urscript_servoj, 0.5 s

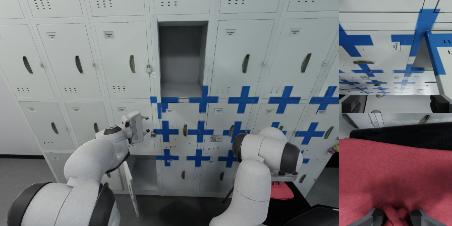R joints -8 19 -36 -128 18 142 -13, 392 -683 169, 0 0 -100, 2 -100 0, 27. L joints 28 -36 -28 -146 -117 112 68, 475 132 544, 57 -82 0, 1 0 100, 78. Camera -294 -50 1015, 89 5 -45, 5 -100 -1
servoj([-0.1369, 0.3268, -0.6328, -2.2276, 0.3116, 2.4774, -0.2206]) # right
rq_move(167) # right
servoj([0.4873, -0.6258, -0.4962, -2.5396, -2.0400, 1.9606, 1.1944]) # left
rq_move(0) # left

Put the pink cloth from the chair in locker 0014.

servoj([-0.0210, -0.0651, -0.6286, -2.3785, 0.1265, 2.4269, -0.0113]) # right
rq_move(255) # right
servoj([0.5011, -0.6414, -0.4554, -2.2988, -1.9009, 2.0173, 0.9299]) # left
